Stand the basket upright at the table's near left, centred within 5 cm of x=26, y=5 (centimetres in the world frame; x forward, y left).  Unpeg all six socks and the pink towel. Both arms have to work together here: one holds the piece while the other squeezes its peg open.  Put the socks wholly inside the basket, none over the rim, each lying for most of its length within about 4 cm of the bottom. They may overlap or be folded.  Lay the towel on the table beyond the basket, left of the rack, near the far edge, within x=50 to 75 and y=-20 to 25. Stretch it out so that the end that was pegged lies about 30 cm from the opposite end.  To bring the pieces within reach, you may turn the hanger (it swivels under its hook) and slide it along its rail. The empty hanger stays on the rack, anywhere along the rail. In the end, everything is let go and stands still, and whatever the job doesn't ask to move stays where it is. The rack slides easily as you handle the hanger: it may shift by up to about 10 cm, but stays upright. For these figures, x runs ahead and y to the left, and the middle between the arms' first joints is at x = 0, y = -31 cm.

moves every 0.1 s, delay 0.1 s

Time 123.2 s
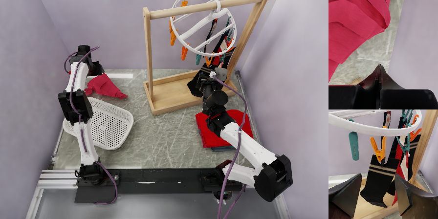C559 R554650383511481597599498488055 L412708434491585552487447584000

L501498500
L498502501
L494505503499500500500
L485515506
L478523509497498499500
L471533511496498499500
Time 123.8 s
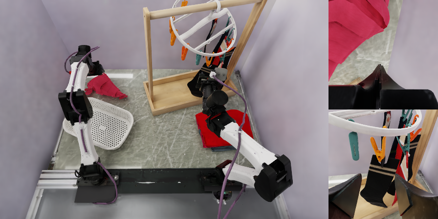C559 R554650383511481597599498488055 L412709435492585552487447584000

L465539513495498500500
L468539506495498500500
L475533503495499500500
L488527498497500500500
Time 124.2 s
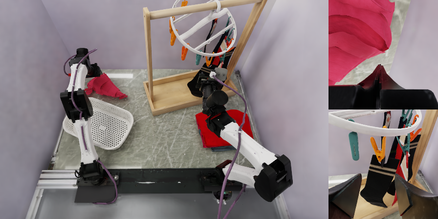C559 R554650383511481597599498488055 L405718439491586550484449585000

L496524499
L499526498
L500522497
L499513500
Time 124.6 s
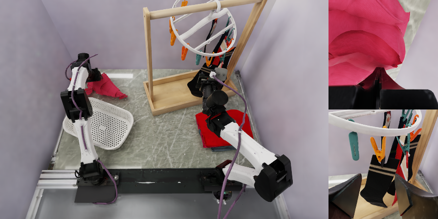C559 R554650383511481597599498488055 L404729437492589545483454587000

L499507501503500501500
L500502502504500502500
L502499503505500502500
L503498503505500502500
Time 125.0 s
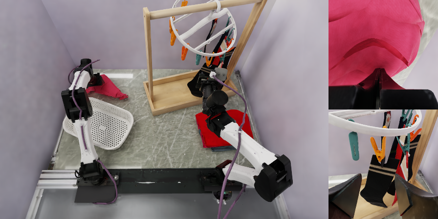C559 R554650383511481597599498488055 L404737436492589544483455588000

L503498503505500502500
L501496504504500502500
L500497502503499501500
L499496501
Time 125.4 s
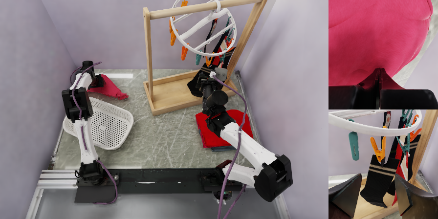C559 R554650383511481597599498488055 L406739436492588547484453587000

L499497500
L499497499
L498497499
L498497498
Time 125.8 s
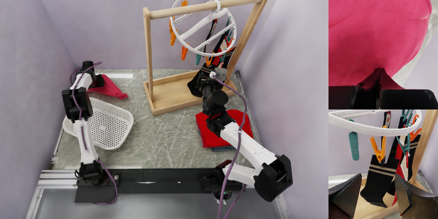C559 R554650383511481597599498488055 L406739437492587548484451586000

L498497498
L499497498
L499497498
L499497499
L499497499
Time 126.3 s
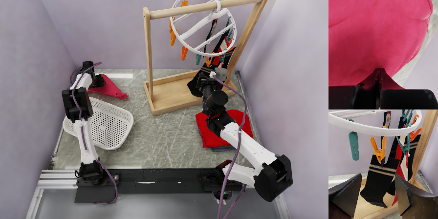C559 R554650383511481597599498488055 L406739436492587548484451586000

L499497499
L499497500
L499497500
L499498500
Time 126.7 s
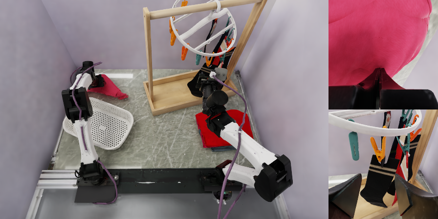C559 R554650383511481597599498488055 L406739436492587548484451586000

L499498501
L499497501
L499498501
L499498501
L500498502
L500499502
L499499501
L501492500500502500500
L502486497499503500500
L507471493498507500500
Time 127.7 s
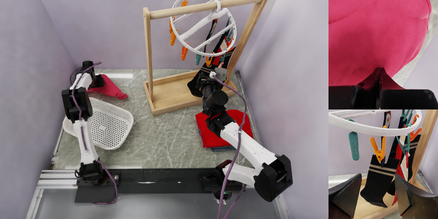C559 R554650383511481597599498488055 L406738435492588547483452586000

L511457489498510500500
L527455481495519501517
L542462472492527501517
L560478462487536501535
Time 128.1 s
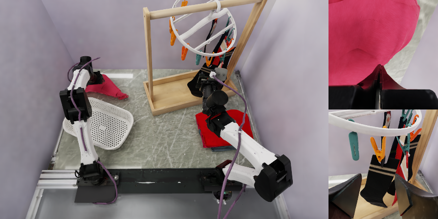C559 R554650383511481597599498488055 L408727433493589546490454588008

L571492455483542501521
L570500452482543501532
L565500452482542501519
L548502460485534500519
